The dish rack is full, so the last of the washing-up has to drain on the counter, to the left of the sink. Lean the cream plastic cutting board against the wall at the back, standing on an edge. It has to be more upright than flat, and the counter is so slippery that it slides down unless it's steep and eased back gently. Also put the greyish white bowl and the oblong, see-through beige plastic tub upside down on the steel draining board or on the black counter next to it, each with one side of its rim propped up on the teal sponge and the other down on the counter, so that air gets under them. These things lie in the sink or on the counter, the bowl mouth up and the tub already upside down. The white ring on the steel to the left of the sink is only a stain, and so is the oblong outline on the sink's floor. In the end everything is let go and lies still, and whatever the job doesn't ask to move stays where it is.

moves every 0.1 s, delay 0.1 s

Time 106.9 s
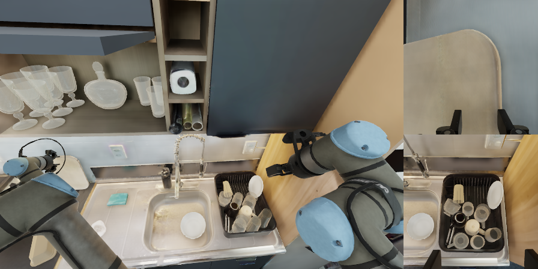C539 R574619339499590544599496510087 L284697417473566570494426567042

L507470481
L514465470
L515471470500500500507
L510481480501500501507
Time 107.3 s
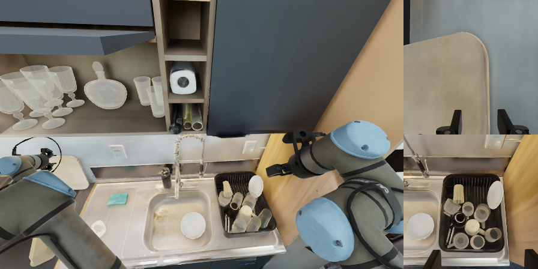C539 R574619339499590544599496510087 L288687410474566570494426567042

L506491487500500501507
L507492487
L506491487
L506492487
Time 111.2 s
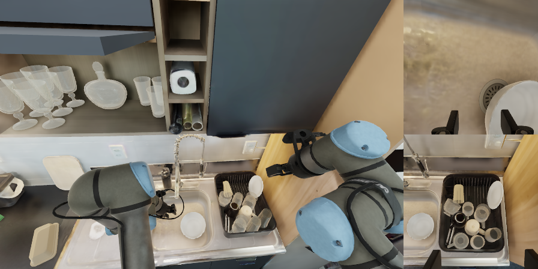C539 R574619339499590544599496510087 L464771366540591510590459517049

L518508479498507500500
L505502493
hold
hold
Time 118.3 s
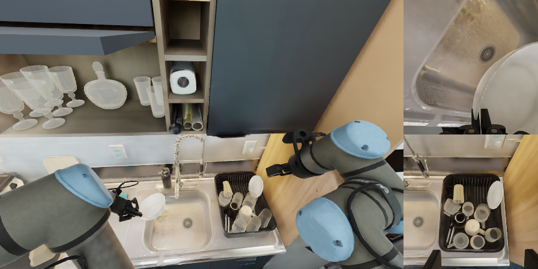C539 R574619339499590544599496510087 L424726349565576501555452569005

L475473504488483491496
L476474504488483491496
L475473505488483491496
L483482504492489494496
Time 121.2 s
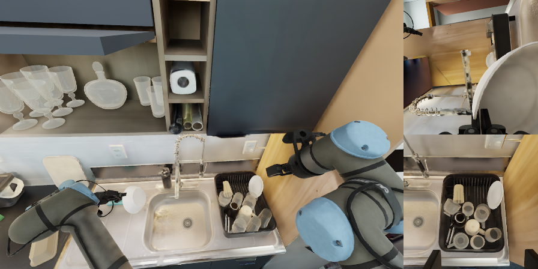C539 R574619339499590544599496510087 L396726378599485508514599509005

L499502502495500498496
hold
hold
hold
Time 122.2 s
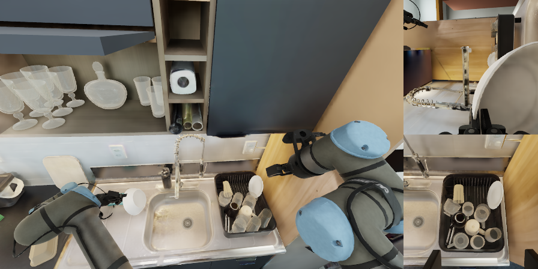C539 R574619339499590544599496510087 L395729379598482509518598501005

L500505500
L500504500
L500502500500500500514
L500501500500500500509
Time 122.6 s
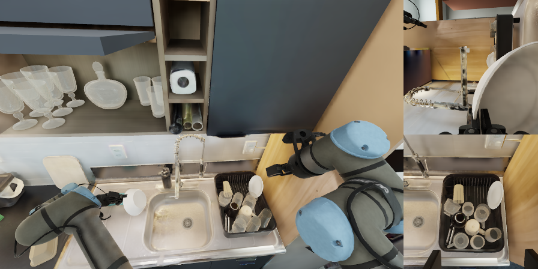C539 R574619339499590544599496510087 L396731379598482509517598501005

L500501501500500500509
hold
hold
hold
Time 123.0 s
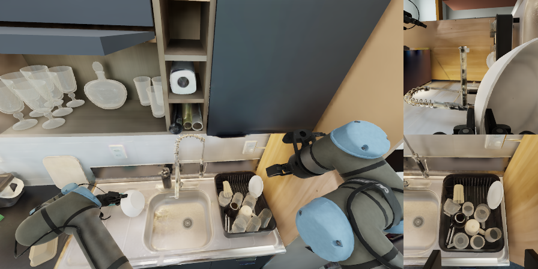C539 R574619339499590544599496510087 L395731379598482509518598501014

hold
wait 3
L494502499500500504515
L488504499500500508515
L487503499499500509515
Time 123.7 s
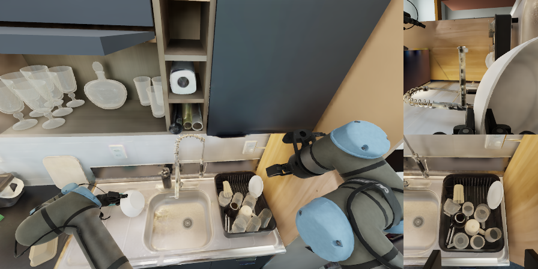C539 R574619339499590544599496510087 L395732379598485509515599501020

L487503499499500509515
L487505498499500510512
L489504498500500508512
L489505499500500509513
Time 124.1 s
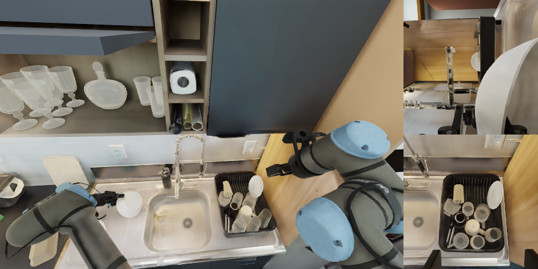C539 R574619339499590544599496510087 L391734378600497509503600500040

L489506499499500510512
L488510499499500514523
L490510499499500514514
L492512499499500514523
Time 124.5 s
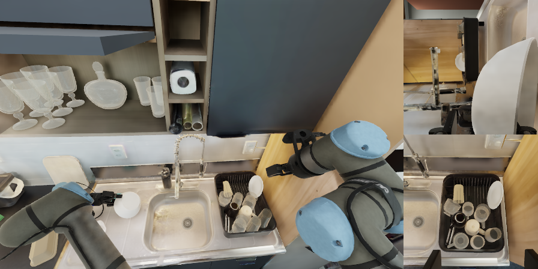C539 R574619339499590544599496510087 L388737378599508508492600499053

L493512499499499513513
L496508499499499508512
L497507500500500507513
L498508500499500507512
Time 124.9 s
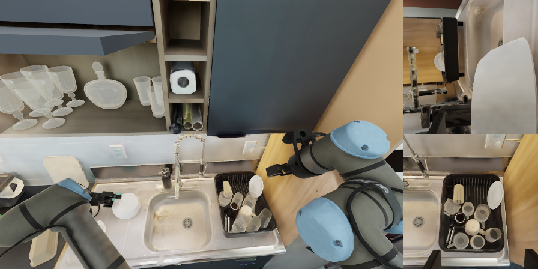C539 R574619339499590544599496510087 L386742378597524509477597498076

L498510500499500509512
L500508500499500508500
L501507500500500507500
L501507500500500506500
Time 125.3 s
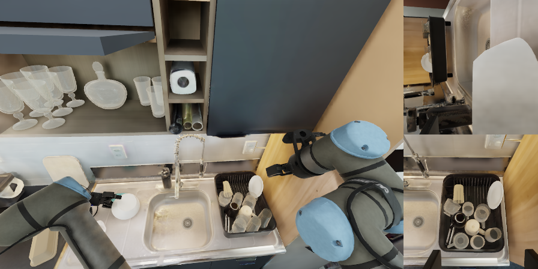C539 R574619339499590544599496510087 L385746378594533508467594497088

L501506500500500505500
L500505500499500504500
L501503500500500503500
L500503500500500503500
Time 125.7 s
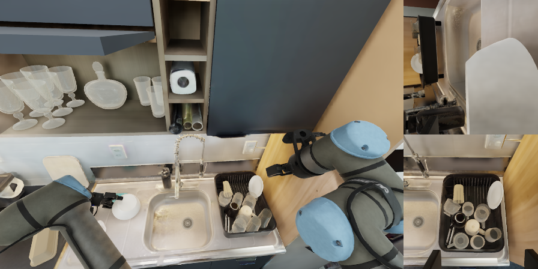C539 R574619339499590544599496510087 L386748378592538508462592496088

L500503500
L499503500499500503500
L499503500
L499503500500500503500
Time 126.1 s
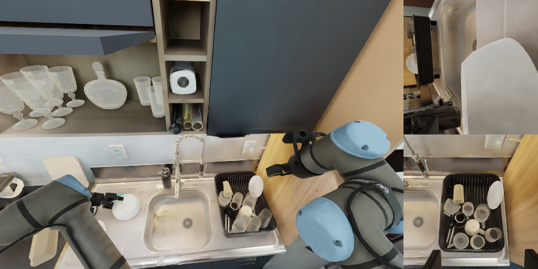C539 R574619339499590544599496510087 L386750378591541508459591496088

L499502500
L500502500
L500501500499500501500
L500502500499500502500
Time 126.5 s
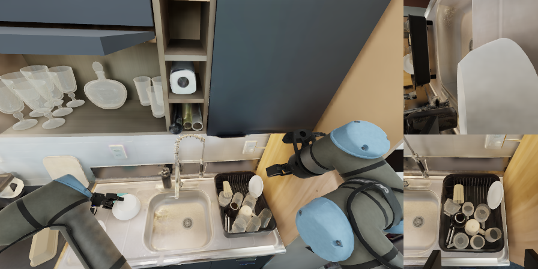C539 R574619339499590544599496510087 L386751378590543508457590496088

L499503500
L499502500
L499501500500500502500
L500502500
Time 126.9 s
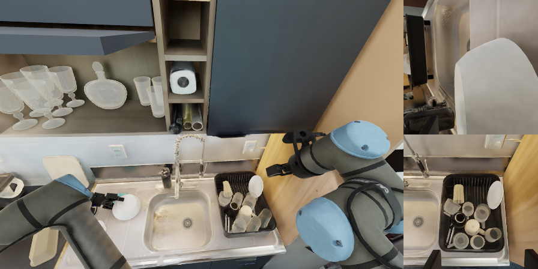C539 R574619339499590544599496510087 L386752378589544508456590496088

L500502500
L499501501500500501500
L499502500500500502500
L499502500
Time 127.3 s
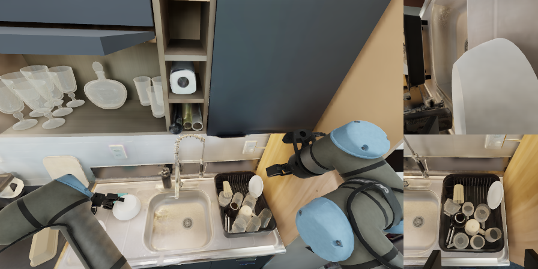C539 R574619339499590544599496510087 L386753378589546508454589496088

hold
hold
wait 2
L493499500
L487499499
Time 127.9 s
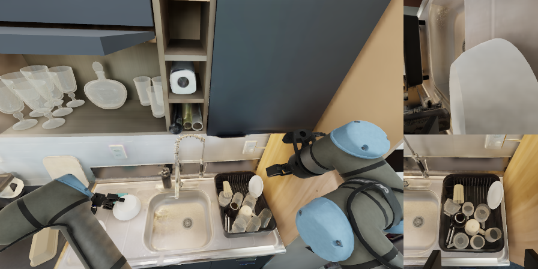C539 R574619339499590544599496510087 L385754378588547508454588496088

L483500499
L483502497
L484502498
L484501497
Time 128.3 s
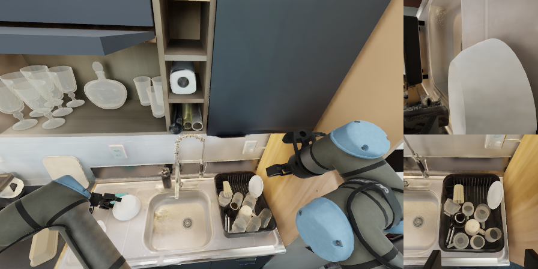C539 R574619339499590544599496510087 L380753378588547508453588496088

L484501498
L483501498
L483501498
L484501497
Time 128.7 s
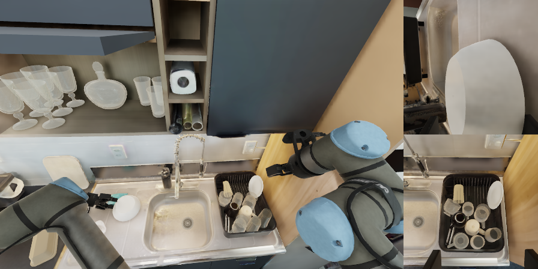C539 R574619339499590544599496510087 L375753377588547508453588496088

L486493496500500502500
L488486495500500505500
L483469493499500512500
L476457491498500516500
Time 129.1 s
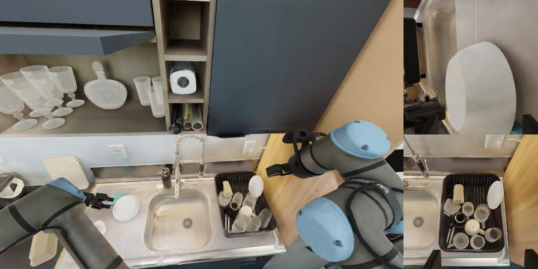C539 R574619339499590544599496510087 L370749376586551507450586496088

L471447489498500520500
L471446489499500520500
L472446489499500520500
L471446489498499519500
